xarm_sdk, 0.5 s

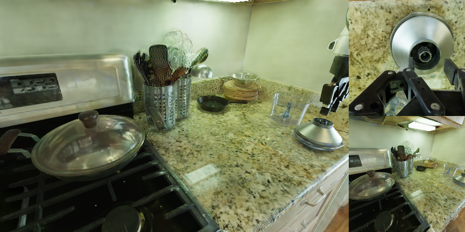R 416 -173 129, 0 0 -100, 0 100 0, 47. Camera 197 504 366, 79 -42 -45, -47 -88 0
arm.set_servo_cartesian([416.2, -172.9, 128.6, 180.0, 0.1, -180.0])
arm.set_gripper_position(448)

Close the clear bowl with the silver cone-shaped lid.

arm.set_servo_cartesian([417.4, -172.9, 112.6, 180.4, -0.1, -180.0])
arm.set_gripper_position(731)
